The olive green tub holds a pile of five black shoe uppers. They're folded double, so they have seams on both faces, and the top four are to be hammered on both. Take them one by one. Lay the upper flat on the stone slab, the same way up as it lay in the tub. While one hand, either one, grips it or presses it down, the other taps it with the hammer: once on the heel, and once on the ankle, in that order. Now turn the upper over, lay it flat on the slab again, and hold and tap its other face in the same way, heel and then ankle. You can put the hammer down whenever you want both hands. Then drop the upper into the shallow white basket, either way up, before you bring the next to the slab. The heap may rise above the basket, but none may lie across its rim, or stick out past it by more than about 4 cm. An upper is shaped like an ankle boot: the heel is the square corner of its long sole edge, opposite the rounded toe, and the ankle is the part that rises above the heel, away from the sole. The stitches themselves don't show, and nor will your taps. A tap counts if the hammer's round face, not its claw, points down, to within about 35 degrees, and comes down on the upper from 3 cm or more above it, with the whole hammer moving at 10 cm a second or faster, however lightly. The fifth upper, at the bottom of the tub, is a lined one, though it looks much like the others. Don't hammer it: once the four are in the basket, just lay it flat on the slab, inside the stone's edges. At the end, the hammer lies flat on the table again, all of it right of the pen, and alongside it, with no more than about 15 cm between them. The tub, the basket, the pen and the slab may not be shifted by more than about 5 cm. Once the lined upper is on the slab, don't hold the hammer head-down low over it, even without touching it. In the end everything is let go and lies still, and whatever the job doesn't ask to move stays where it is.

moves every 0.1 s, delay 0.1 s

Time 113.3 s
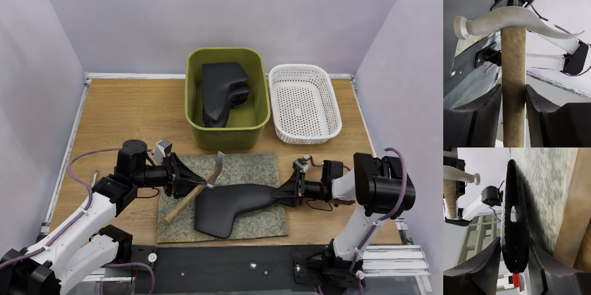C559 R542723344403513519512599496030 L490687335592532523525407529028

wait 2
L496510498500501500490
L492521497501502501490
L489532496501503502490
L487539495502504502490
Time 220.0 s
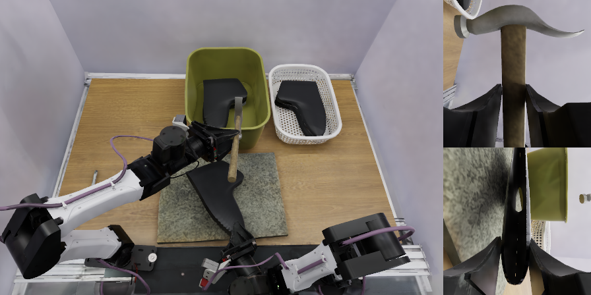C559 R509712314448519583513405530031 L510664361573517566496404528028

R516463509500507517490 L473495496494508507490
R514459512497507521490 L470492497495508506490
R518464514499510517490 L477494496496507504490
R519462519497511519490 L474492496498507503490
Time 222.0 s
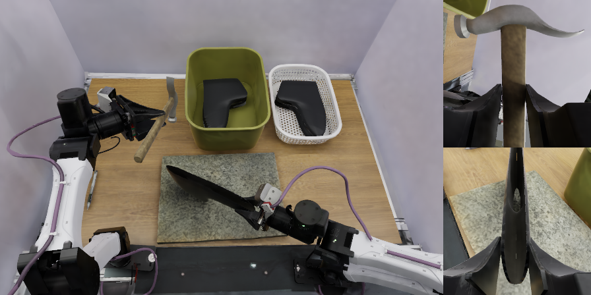C559 R513691324413517546545491589030 L465652365580521557506404527028

R509470521483503519490 L502509496493504498490
R510472522483504518490 L501507498495502499490
R510474524484504517490 L500503499
R510474527485504516490
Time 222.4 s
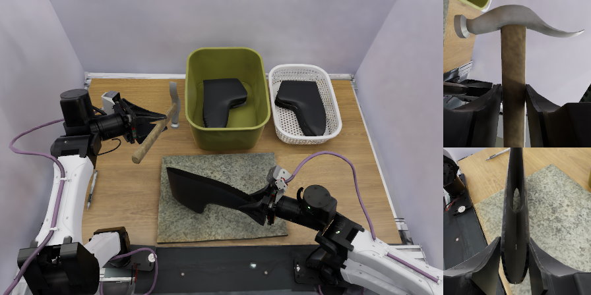C559 R515691325408516537540522589030 L466654363582523552506406533028

R511476530486505516490
R513476533487505516490
R514478533488505515490
R516481534489506514490
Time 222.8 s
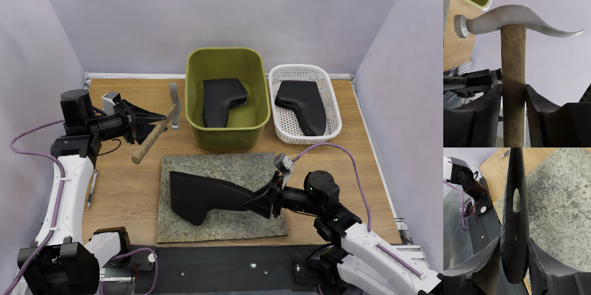C559 R519694328406518528533552579030 L466655363583523551506406534028

R518484535490506513490
R521490535490506511490
R523495535489506509490
R525500534488507507490 L508508495501503500490
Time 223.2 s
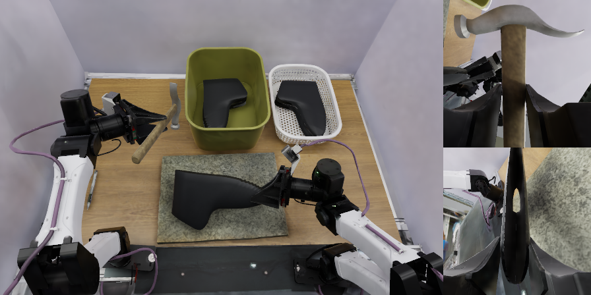C559 R524695333403513521523575561030 L466655363583523551506406534028

R526503532488507506490 L515517489500505501490
R526507532488507504490 L522526484500507502490
R526509532488508503490 L525534481499508502490
R524512531488508501490 L524537483500507503490
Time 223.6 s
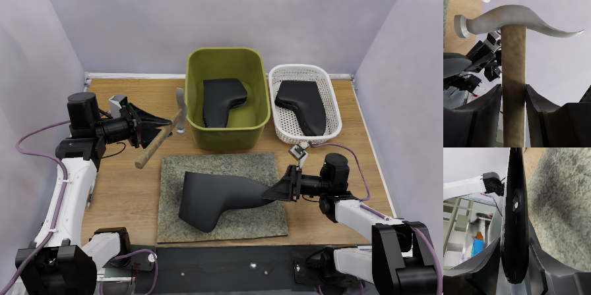C559 R532699336402509515515591538030 L470657360586524546508406534028

R523514530487509499490 L523537486501506504490
R520519526485509498490 L523537488502505504490
R518524523483509497490 L523536488502505504490
R514528519482509496490 L523536488502504504490
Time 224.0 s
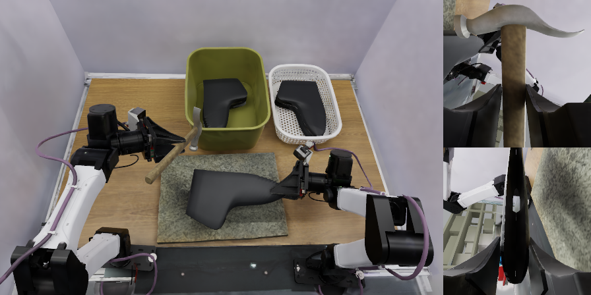C559 R538703340401505514508598517030 L478667353590526535513407534028

R510529517481509495490 L522535488502504504490
R507533515489508493490 L521533489503503503490
R505534514497507492490 L518529491503502503490
R504534515503506491490 L515525495503501502490
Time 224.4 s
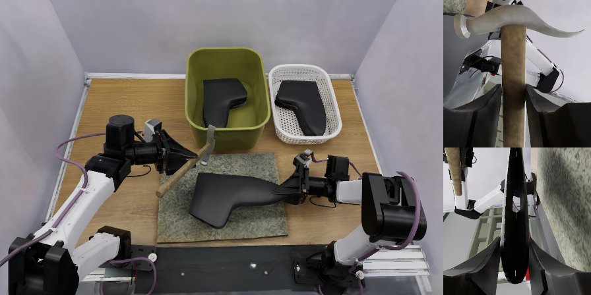C559 R541710340401505514504600492030 L486676347592529527520408533028

R504526515507506490490 L509517500
R503524515510506490490 L507515501502498501490
R503523515511506490490 L507516501500498501490
R503525514510506490490 L508518500499499502490
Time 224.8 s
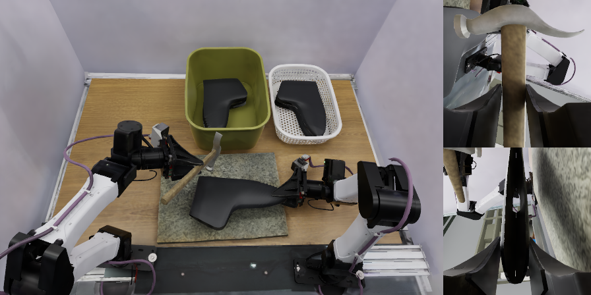C559 R541715341401505514504599489030 L489679345593529524521407529028

R503525512508506490490 L507519499
R503523511507506490490 L506519501499498502490
R503522511508506490490 L505518500
R503523511507506490490 L506518500499498501490
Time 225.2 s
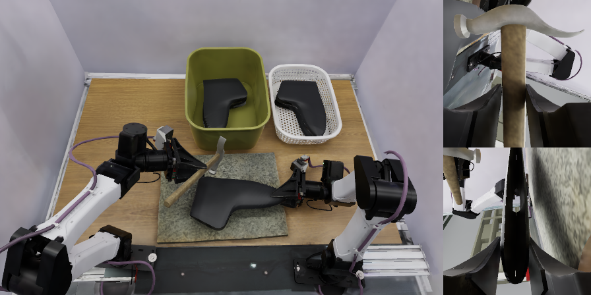C559 R541718341401505515504599490030 L491682343593530522523407529028

R503522511508506490490 L505516501
R503519510508506490490 L503513502
R503516510508506490490 L502511504500497501490
R503515510508506490490 L501510504500497501490
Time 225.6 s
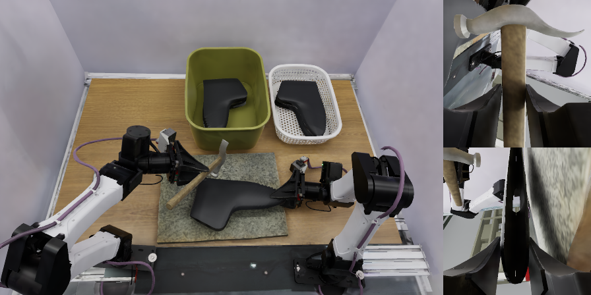C559 R541720342401505515504599490030 L492684342593530521523407529028

R503514510507506490490 L501510503500497501490
R503514510507506490490 L501510503500497501490
R503514510506506490490 L500509502
R502514509504506491490 L500506502
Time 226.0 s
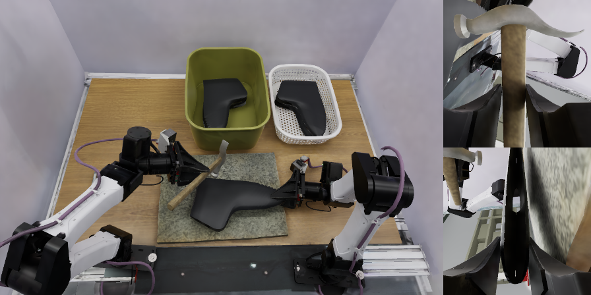C559 R541720342401505515504600494030 L492685343593530522524407529028

R502512509503505492490 L500502502
R501510507501504493490
R501507507501503495490
R501506506500503495490
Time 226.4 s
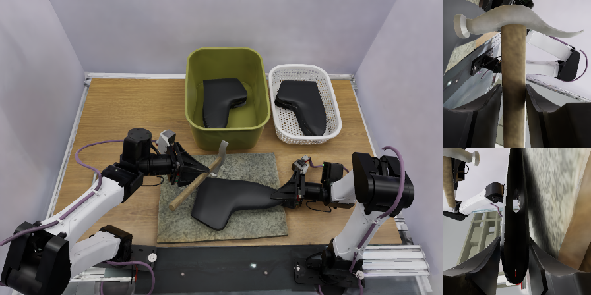C559 R541722342402508517508600497030 L492686343592531524523407529028

R501505506499503496490
R501504506499503496490
R501504506500502496490
R501503505500502497490
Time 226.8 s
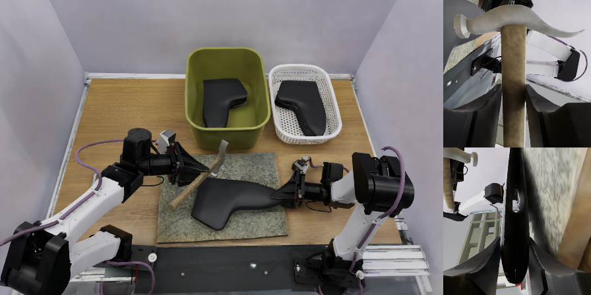C559 R541722342402509518509600497030 L492686343592531524523407529028

R501504505500502497490
R501504505501502497490
R500503505
R500503504
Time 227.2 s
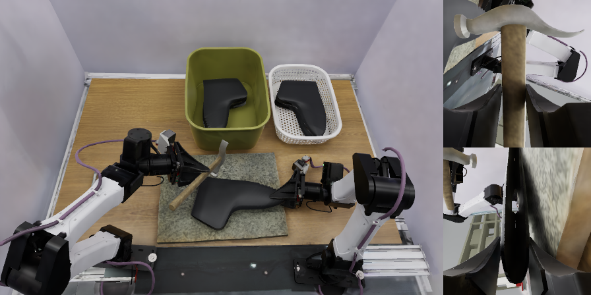C559 R541722343402510518510599496030 L492686343592531524523407529028

R500503504
R500502504
R500502503
R500502502
